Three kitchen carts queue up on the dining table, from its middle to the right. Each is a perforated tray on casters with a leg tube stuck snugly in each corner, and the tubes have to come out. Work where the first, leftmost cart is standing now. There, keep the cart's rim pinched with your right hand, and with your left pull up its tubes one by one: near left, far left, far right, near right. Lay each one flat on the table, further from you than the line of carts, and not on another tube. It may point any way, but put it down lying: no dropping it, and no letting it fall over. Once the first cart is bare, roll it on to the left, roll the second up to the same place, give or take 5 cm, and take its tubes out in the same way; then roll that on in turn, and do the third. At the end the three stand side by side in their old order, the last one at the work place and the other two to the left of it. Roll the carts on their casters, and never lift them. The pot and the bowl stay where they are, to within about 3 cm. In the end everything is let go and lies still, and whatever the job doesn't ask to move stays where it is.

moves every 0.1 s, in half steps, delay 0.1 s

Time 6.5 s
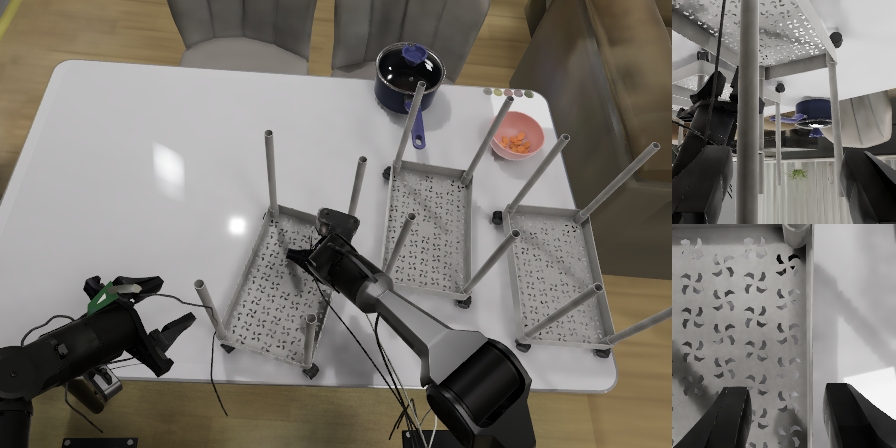C561 R520707340506594532597502475033 L463665313558555560432492573052

R528452494504506496500 L531466484499510482500
R524456496504504496500 L527472486499510486500
R520464499 L517482491499506490500
R512480499 L510490493500504496500
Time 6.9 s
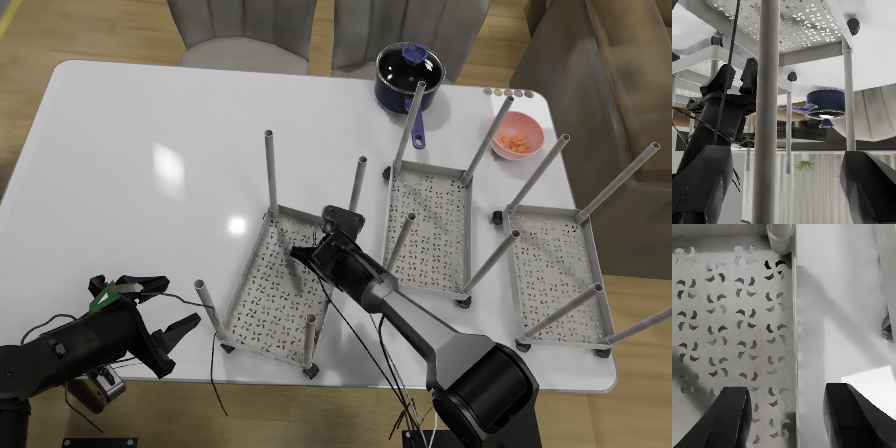C561 R522703340508594533596501473033 L466661312563551558434496575052

R506494500 L504496496
hold
hold
hold
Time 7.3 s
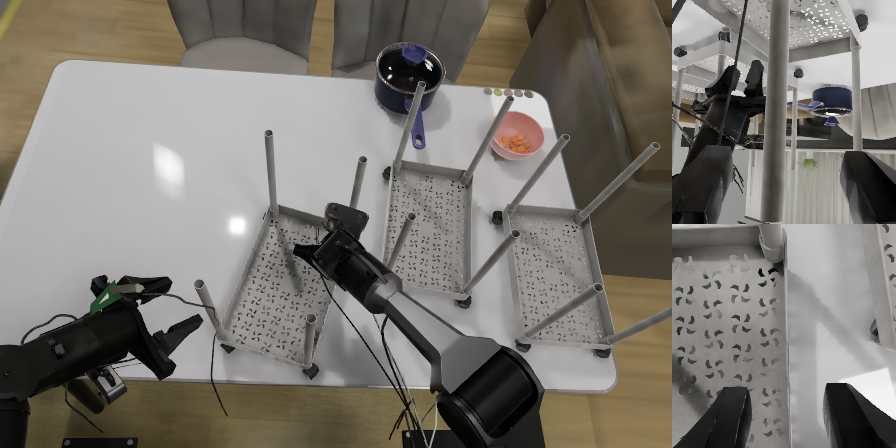C561 R523701340509594533596501472033 L466661311565551557435497576052

hold
R502528498494500496500 L521500511500510500495
R504550498490500493500 L537500520500520500495
R504558498487500491500 L538500526502520500500
R502562496484500495500 L528500524502514500492
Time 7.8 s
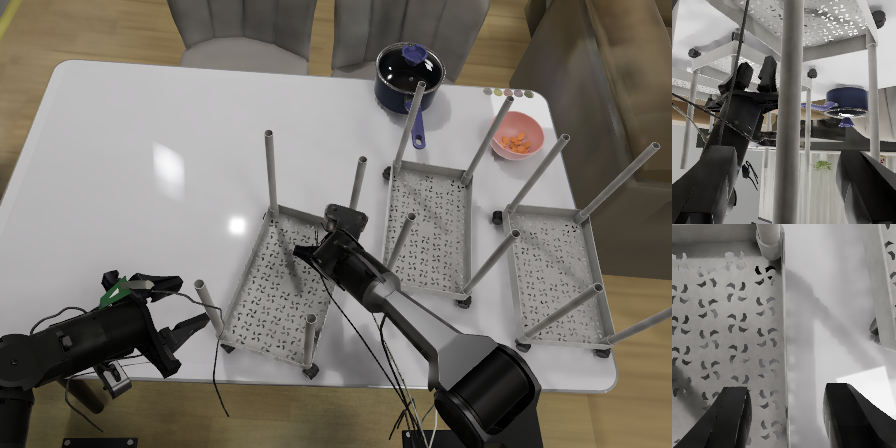C561 R524704340511594531596499472033 L470661312569551551441499581047

R500556496484500499500 L521500521504510502493
R498548498484498503500 L517498515504508502500
R494538498486498505500 L513498513504506502500
R492532499490498505500 L507498508
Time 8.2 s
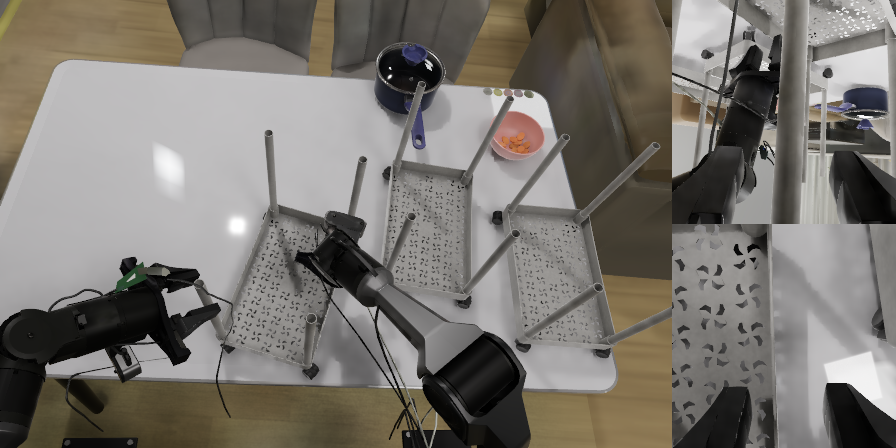C561 R525711339513596524596494472033 L474661315572551546446500584041

R492528499494500502500 L502498506
R492528501 L500498504
R492528499
R492530499
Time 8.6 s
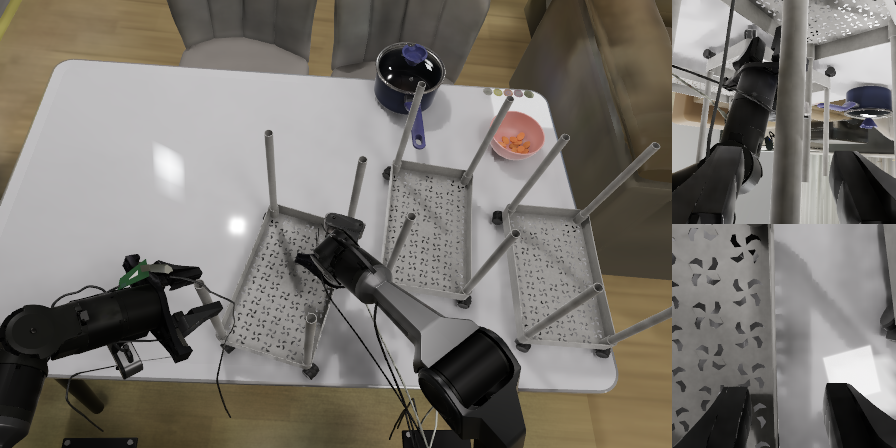C561 R525714339512597522596494473033 L474661315573551546447499585041

R494526496
R496524494
R498520494496500502467 L502500502502500500460
R498518494496500500467 L502500500500500500460
